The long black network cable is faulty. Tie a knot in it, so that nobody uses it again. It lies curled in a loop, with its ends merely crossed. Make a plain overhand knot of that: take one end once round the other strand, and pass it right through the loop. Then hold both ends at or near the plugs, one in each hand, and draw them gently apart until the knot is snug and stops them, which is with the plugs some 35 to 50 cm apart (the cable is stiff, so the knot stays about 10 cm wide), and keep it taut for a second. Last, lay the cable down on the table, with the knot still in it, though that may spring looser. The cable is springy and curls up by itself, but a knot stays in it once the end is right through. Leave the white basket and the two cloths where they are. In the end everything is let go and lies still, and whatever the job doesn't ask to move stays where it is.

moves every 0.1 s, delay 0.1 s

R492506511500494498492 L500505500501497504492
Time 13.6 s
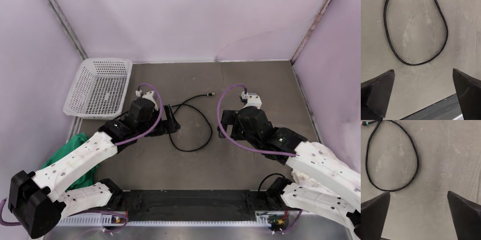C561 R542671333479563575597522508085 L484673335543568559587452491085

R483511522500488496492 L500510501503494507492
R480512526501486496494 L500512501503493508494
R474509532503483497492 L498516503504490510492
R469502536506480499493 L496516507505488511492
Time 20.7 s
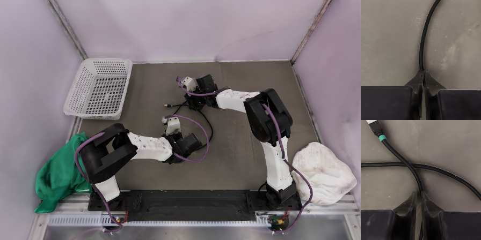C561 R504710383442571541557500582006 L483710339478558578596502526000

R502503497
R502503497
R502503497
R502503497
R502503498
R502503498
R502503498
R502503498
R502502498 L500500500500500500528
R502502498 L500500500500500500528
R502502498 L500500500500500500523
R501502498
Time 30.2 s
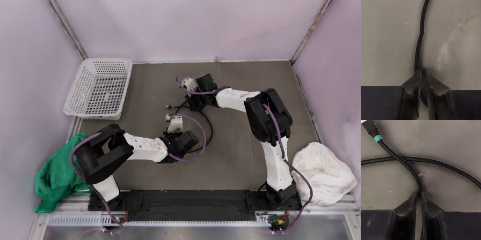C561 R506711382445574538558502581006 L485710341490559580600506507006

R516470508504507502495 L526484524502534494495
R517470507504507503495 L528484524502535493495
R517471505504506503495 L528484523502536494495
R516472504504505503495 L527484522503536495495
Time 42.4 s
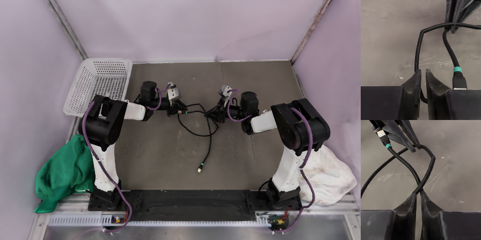C561 R522696364409522536541526587006 L502696371595525518517505402006

R497480504502498509495 L505494493494496496495
R497481503504498506495 L506494494497499497495
R497482503505498505495 L507495495
R497484502506498504495 L507496494
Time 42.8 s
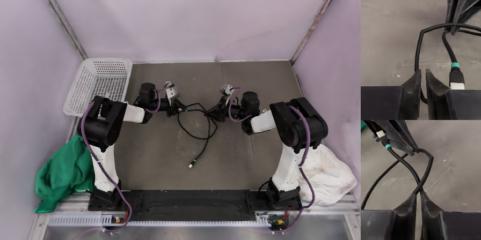C561 R521695365408518536540532586006 L501695371595523521522499402006

R498484502506498504495 L506496494
R498486502506498503495 L506497494
R499489502505499502495 L506499494
R499492502504499501495 L505501494
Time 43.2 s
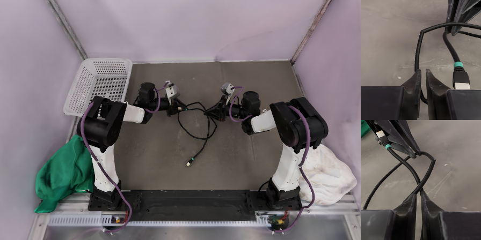C561 R521692365408515535538531587006 L502693371595522522523500403006

R499495502 L504502494
R500497502 L502502496
R500497502 L502502497
R500497502 L502502497
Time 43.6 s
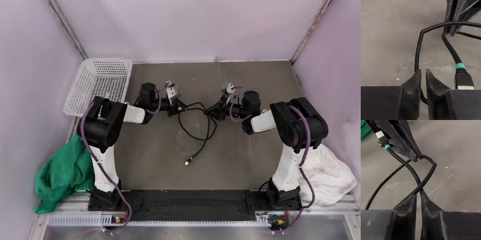C561 R521692365407513534537530588006 L502693370595522522522499403006

R500498502 L501502497
R500498502 L501502497
R500498502 L501502498
R500498502 L501502498
R500498501 L501502498
L500502498
L500502498
L500502498
L500502498
L500502498
L500502499
hold
L500501499
L500501499499500500517
L500501499499500500517
L500501499499500500515
R500503499 L498499503
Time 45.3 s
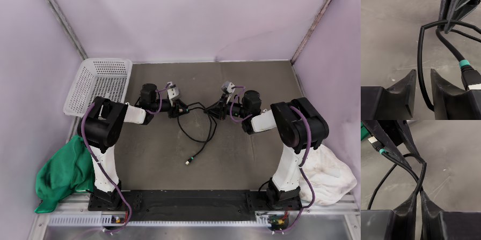C561 R521690366407512536538528588006 L503694369596522519520498402021

R500505498 L497498506
R500505498 L497498506
R500505498 L497498506
R500505498 L491496505501497502500
R500504498 L486494503500497504500
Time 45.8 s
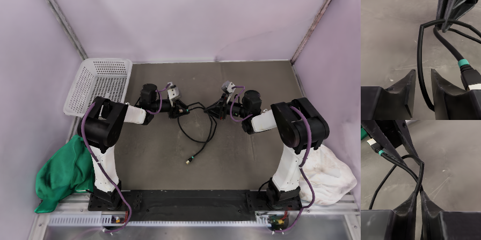C561 R521690366407512536538527588006 L504694368596522519520497402021

R500504498 L474489501500496506500
R500504498 L463482500501496507500
R500504498 L458478499502496508500
R500505497 L459478496501496509500
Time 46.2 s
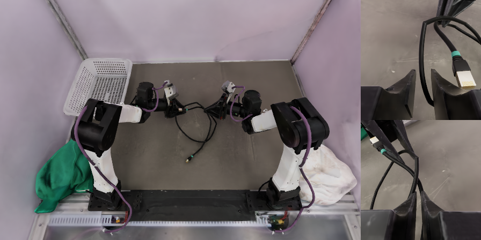C561 R521690366407512536538527588006 L498691368594527521523496403021

R500505497 L468481489499497510500
R500505497 L474481485498498511500
R500505497 L479478481498497512507
R500505498 L480474480499496513507
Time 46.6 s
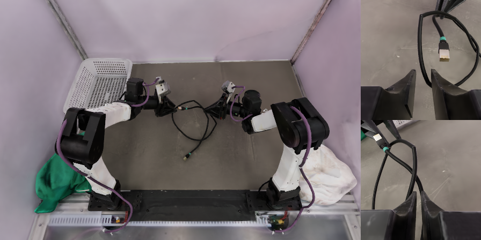C561 R521690366407512536538527589006 L489685364591534523526495404022

R500505498 L482468478500495513508
R500504499 L485464476500496513500
R500503499 L490473484501497510500
R500502499 L494484492501498507500
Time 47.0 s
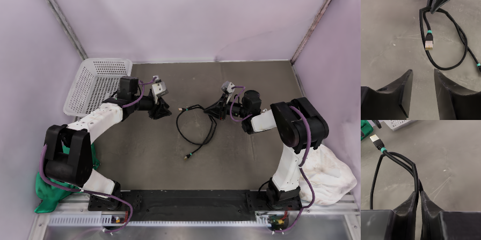C561 R521690365407512535537528589006 L484676357586544526531496405031

R500502499 L497496498500499505500
R500502499 L498500502500500504500
R500502499 L500497504502501502500
L501495505504501502500
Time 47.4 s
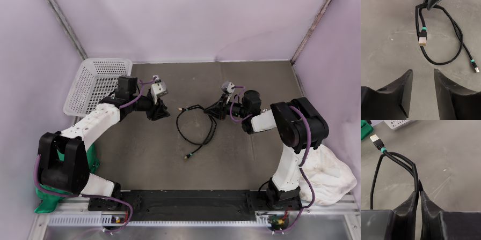C561 R521690365407512535537528589006 L483675354584548526533495406031

L501494506504501501500
L501496504
L501498502
hold
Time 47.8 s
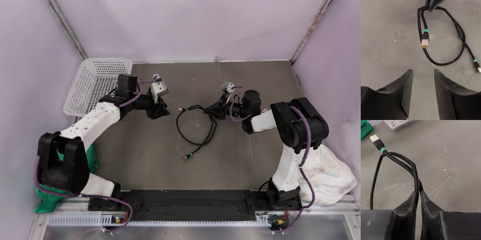C561 R521690365407513535537528589006 L483673355583548527532499405031

hold
hold
L511504502499501500500
L522507504499502500500
L530508506500503500500
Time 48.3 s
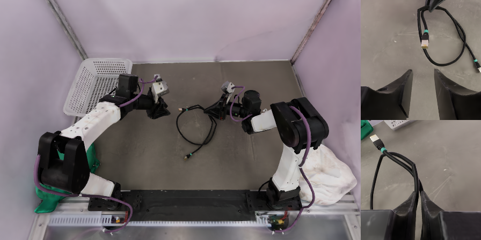C561 R521690365407513535537528588006 L484674355583549526531498405031

L531506509501503499500
L527502512502502498500
L524500514503501497500
L522501513502500497500
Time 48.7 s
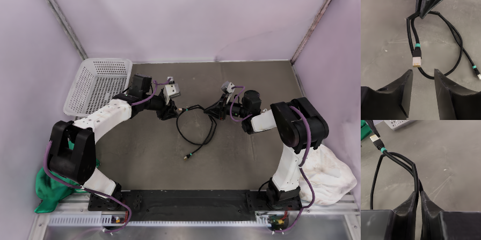C561 R521690365407513535537528588006 L493678356584551520524497403031

L519502511502499497500
L515500510502498497500
L512499510502497497500
L510497509502497497500
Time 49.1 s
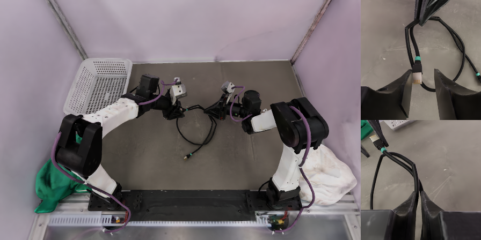C561 R521690365407513535537528588006 L498681357584551518523497403031

L510499509502498497500
L510500508502498498500
L510500508502498498500
L510499508502498498500
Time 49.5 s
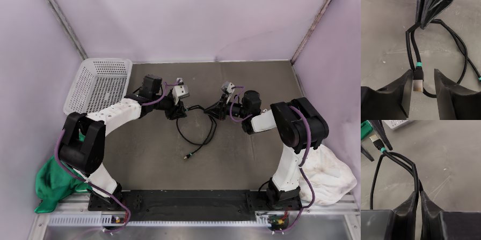C561 R521691365407513535537529588006 L501683358584551519523498403031

L507496508502498497500
L505494508502498497500
L503493507501498497469
L503493506501498497469
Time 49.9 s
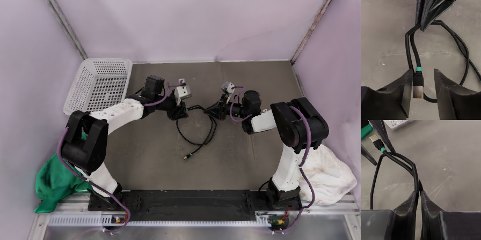C561 R521691365407513535537529588006 L502684358584551519523498403025

L503494506501498497480
L502494506501498497487
L502494506502498498487
L502494505502499498487
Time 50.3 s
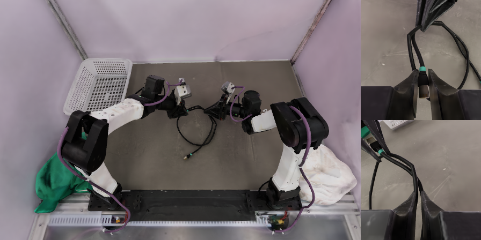C561 R521691365407513536538529588006 L502684359584551519524497403013

L502494505503499498490
L502494505503500498490
L502495505503500498490
L501495504503500499490
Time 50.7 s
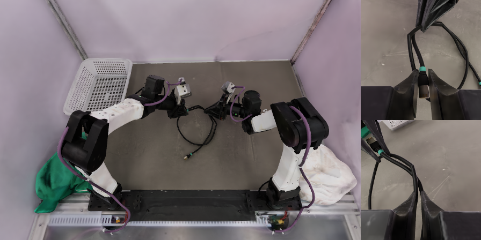C561 R521691366408513536538528588006 L502684359584550520525496403013

L501495503503500499490
L501496502
L500497502
L500497502
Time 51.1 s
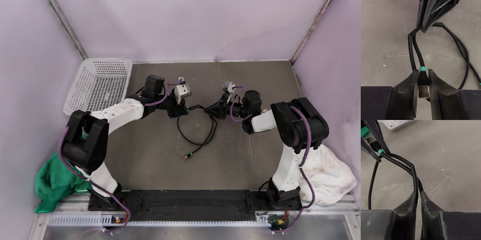C561 R521690366408512536538528588006 L503683359585549520525497403013

L500497501
R500501498 L500497501
L500497501
L500498501
L500498500
R500501498
R499501498
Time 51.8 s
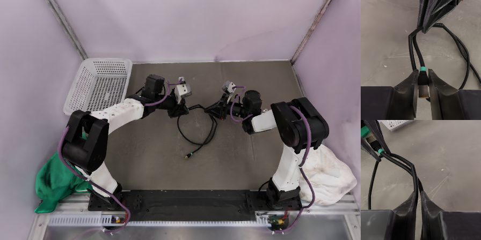C561 R521690366408512537539528588006 L503683360585549521525498403013

R499501498499499500521
R499501498499499500521
R499501498499499500518
L498503496
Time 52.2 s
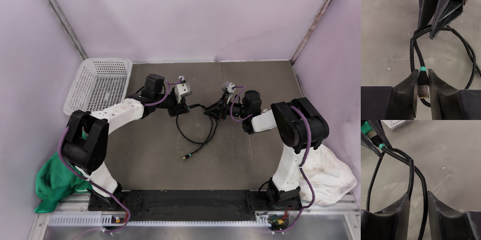C561 R521691365407514535538530588025 L504681361586547522525500403013

R500497502 L497505494496500502490
R500497503 L497506494496500502490
R500497503 L497506494496500502490
R508489502499506498500 L497506494496500502490
R516482501495511496500 L497506494496500502490
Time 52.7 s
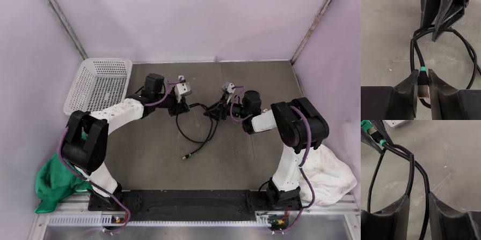C561 R521692365407514535537531588025 L504681361586546523525501403013

R524475498492516494500 L497506495497500502490
R529468499491519493500 L498504497
R525478497489522491505 L499503498499502501490
R519494494484524490505 L499503499499503500490
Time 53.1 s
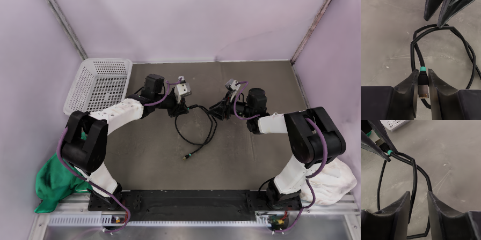C561 R525683363411519542546533582026 L503682360585548522525499403013

R513509487480526489505 L499503501500504500490
R509513482479527488500 L500503501500506499490
R507511477480528488500 L499504503500507499490
R509507477482529487500 L499504504499507498490
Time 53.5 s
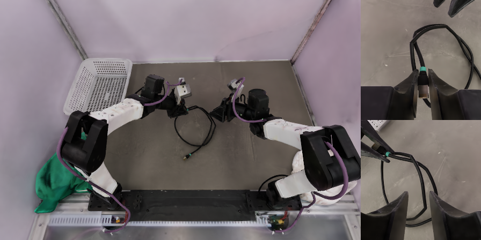C561 R527682357423534553563540566031 L502683359584550520523500403013

R511507477482530487500 L499507505499507498490
R513509476482530487500 L499510504498508498490
R514509476482531487500 L499511503498508498490
R514505477483531487500 L499510502497508498490
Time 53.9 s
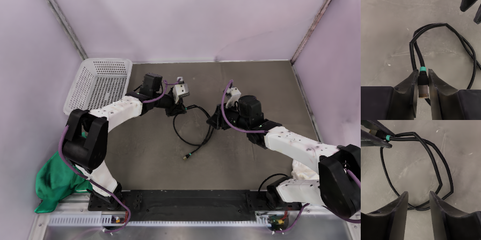C561 R525683347438551559578542546031 L500683361585550517520501402013

R513499481485532487500 L499509501498508498490
R512492487487532488500 L500509501497508498490
R510490490489532488505 L501508500497508498490
R510491491490531488505 L501508500497507497490
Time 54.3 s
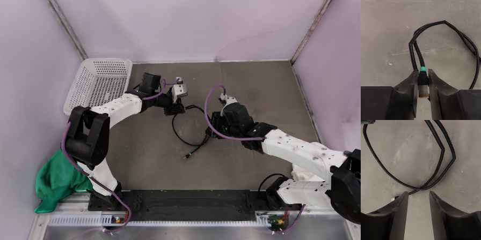C561 R525686337458569559590538521032 L499685362585550514515501401013

R507497490489530488500 L500508500497506497490
R506502490489529487500 L500508500497506497490
R502503490489529487500 L501508500497506498490
R499503490490528487500 L501508500497506498490
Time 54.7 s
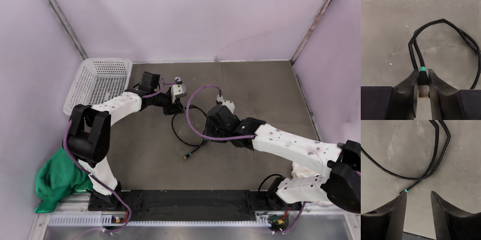C561 R522687332477581555595530496035 L498686363586550511512501401013

R496502490491528487500 L501507499497506497490
R495503490491528487500 L501507499496506497490
R494503491492526487500 L501508499496505497490
R496502493493523488500 L502507499496505497490
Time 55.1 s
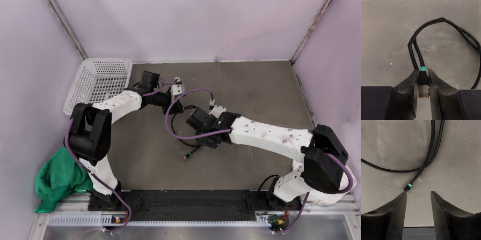C561 R516690327496590544594518472035 L498686363586550509509502400013

R500501494495520488500 L502507498496505497490
R505497498499515491500 L502506498496504497490
R505495499500512492500 L502506499496504497490
R504494500501509492500 L502506499496503497490
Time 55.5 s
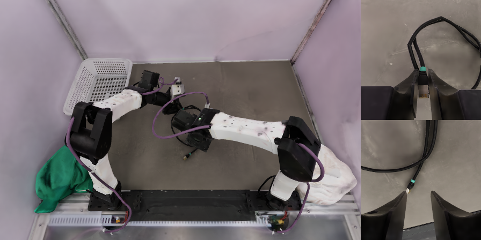C561 R512693324509593535589508456035 L497687363586550508508502400013

R501494501500508492500 L503506498496504497490
R500496500500507492500 L503505498496503497490
R501497499500507493500 L503505499496504497490
R501496498499507493500 L502505499496503498490
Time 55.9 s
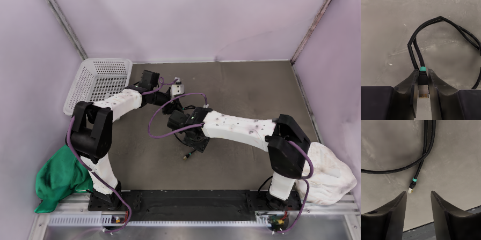C561 R510694323514594532586504449035 L498687363587550506506501400013

R501495498500506494500 L501503499497502498490
R502494499500504495500 L500501497
R505493500501502495500 L500499498
R506492501502501495500
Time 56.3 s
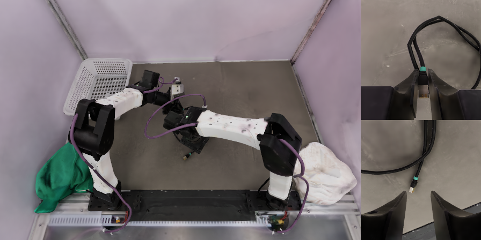C561 R509695322518594529583501445035 L498688363588548503504498400013

R506492502502500496500
R506493502502500496500
R506493502502500496500
R505494502503500496500
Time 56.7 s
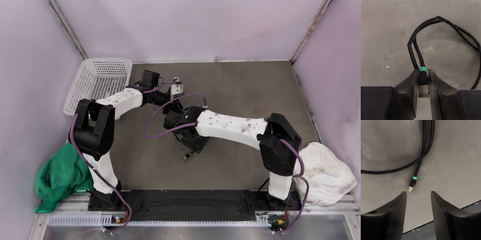C561 R509694322519594528583500444035 L498688363588548502504498400013

R504495503503500497500
R504498503503500497500
R503499504502500498500
R502500504
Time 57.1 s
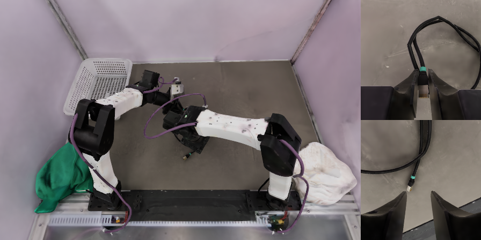C561 R510693322521593529583499444035 L498688363588548502504498400013

R500500503
hold
hold
hold
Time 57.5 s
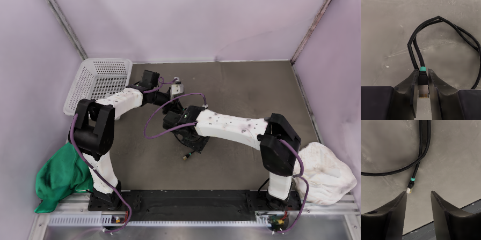C561 R510693322522593530583498444035 L498688363588548502504498400013

hold
R493511497500504500500
R486522493500508500500
R482531490500512500500
R480532489500513501500
R484520493501511503500
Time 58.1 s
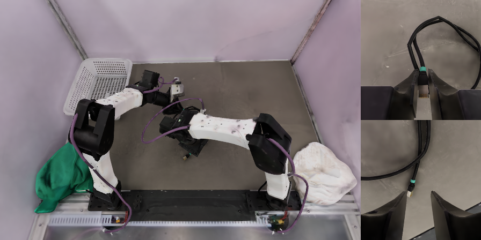C561 R508700321527592528579495439035 L498688363588548502504498400013

R485515496502512505496
R488513496501512505500
R489512495500510504500
R491514495499506503500
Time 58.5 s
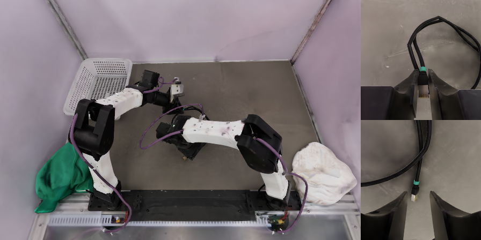C561 R505705320529592527573497431032 L498688363588548502504498400013

R493513495499504503500
R493511495499502504500
R495512494499501503500
R498514493
